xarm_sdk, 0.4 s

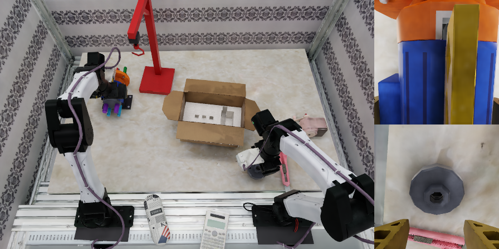R 167 -244 79, 2 0 -100, 96 27 2, 48. L 472 333 73, 35 0 -94, -2 -100 -1, 86. Camera -169 3 956, 49 2 -87, 0 -100 -2
right.set_servo_cartesian([166.8, -243.9, 79.1, 179.1, 0.3, 105.4])
right.set_gripper_position(441)
left.set_servo_cartesian([472.0, 332.6, 72.7, -179.6, -20.5, -1.2])
left.set_gripper_position(787)

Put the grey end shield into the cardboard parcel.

right.set_servo_cartesian([166.8, -243.7, 79.0, 179.1, 0.3, 105.4])
right.set_gripper_position(445)
left.set_servo_cartesian([470.0, 332.5, 71.8, -179.7, -20.0, -1.2])
left.set_gripper_position(850)
